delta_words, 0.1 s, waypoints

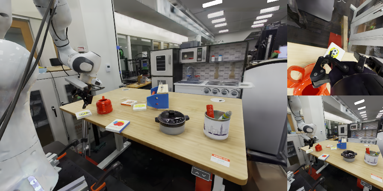R -440 254 742, -48 87 -7, -83 -43 36, 89. Camera 331, -2 28 96, 100 8 0

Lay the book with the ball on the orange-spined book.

R right 15 up 6 near 34 tipaway 14 cw 15 tipleft 8 close 1
